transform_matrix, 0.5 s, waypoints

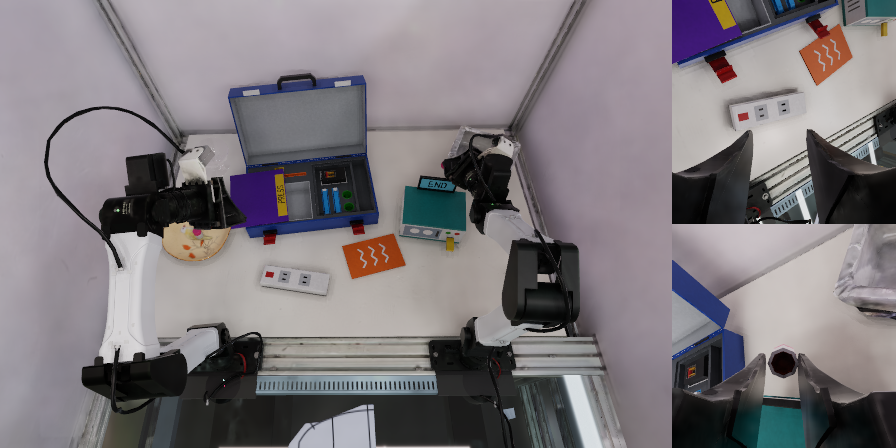R 456 -291 175, 96 10 -27, -6 -84 -53, 23. L 233 237 291, 56 -51 -65, -28 -86 43, 40. Camera -179 -3 962, 50 3 -86, 0 -100 -3
right matrix: 0.280 -0.056 0.958 0.456 -0.527 -0.843 0.104 -0.291 0.802 -0.534 -0.266 0.175; gripper: 0.023
left matrix: 0.779 -0.283 0.560 0.233 0.055 -0.858 -0.510 0.237 0.625 0.428 -0.653 0.291; gripper: 0.040

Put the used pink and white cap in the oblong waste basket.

right matrix: 0.258 -0.003 0.966 0.537 -0.139 -0.990 0.034 -0.386 0.956 -0.143 -0.256 0.133; gripper: 0.000
left matrix: 0.700 -0.255 0.667 0.219 -0.171 -0.967 -0.190 0.302 0.693 0.019 -0.721 0.286
